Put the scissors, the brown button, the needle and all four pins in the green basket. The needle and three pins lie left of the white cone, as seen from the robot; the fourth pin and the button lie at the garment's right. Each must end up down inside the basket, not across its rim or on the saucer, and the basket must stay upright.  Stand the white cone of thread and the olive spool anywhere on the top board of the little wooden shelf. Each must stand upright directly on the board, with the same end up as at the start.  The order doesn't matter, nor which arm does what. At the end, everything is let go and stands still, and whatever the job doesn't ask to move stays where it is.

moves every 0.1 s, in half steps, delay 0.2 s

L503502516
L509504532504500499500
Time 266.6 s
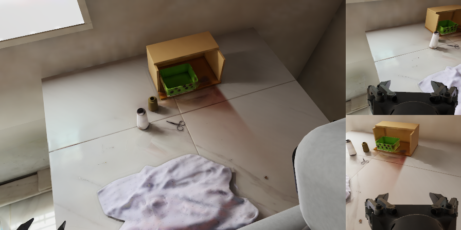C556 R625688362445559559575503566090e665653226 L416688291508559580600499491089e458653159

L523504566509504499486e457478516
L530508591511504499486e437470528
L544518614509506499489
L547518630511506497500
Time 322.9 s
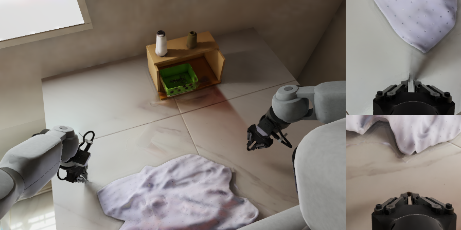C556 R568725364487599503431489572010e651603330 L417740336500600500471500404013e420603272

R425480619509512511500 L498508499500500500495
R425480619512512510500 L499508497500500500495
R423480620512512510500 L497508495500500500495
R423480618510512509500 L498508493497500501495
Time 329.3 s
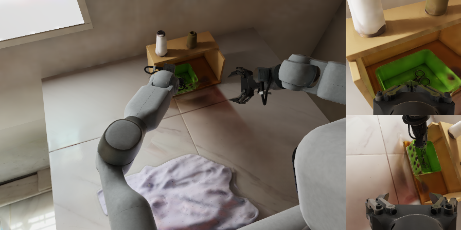C556 R552698412457579543495450587089e658614328 L502728451513567573598501482001e464646319

hold
hold
hold
L498500499500500500515
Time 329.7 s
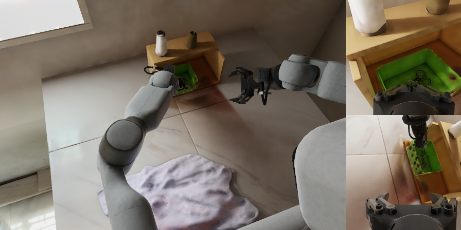C556 R552698412457579543495450587089e657613328 L502728451512567573598501482001e465646319

L498498499500500500515
L500498500500500500512
hold
L499488496
L499478491
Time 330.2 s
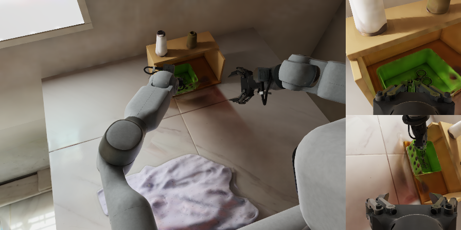C556 R552698412457579543495450587089e657613328 L501728451512567573598501482013e464646319

L496460478
L496448465
L489444440
L486446418
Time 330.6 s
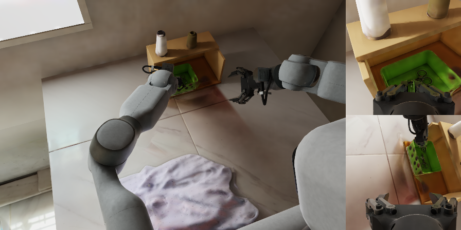C556 R552698412457579543495450587089e657613328 L500723448511567573598502483013e458642317

L475458394501506498506
L471464380503508497506
L460468372503506499528
L461464370501506498526
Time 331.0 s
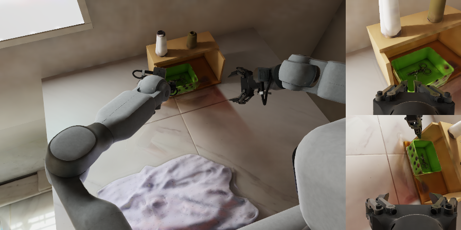C556 R552698412457579543495450587089e657613328 L492714431512566574598502482016e439633305

L458456374501506498540
L451454376502504501529
L457460388502504501540
L466466401501504498530
